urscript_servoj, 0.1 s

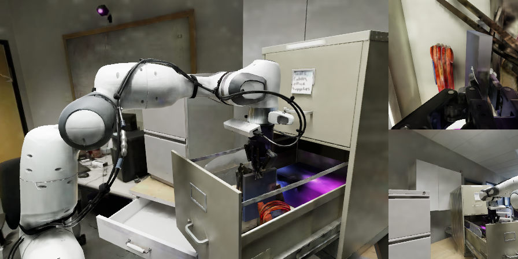R joints -15 9 -24 -86 3 91 -3, 474 -349 359, -5 3 -100, 58 82 -1, 14. Camera -190 -546 674, 81 53 -23, 54 -84 -4
servoj([-0.2557, 0.1584, -0.4184, -1.5030, 0.0515, 1.5907, -0.0560])
rq_move(213)

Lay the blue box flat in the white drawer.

servoj([-0.2851, 0.1983, -0.4238, -1.2388, 0.0831, 1.3997, -0.0716])
rq_move(254)
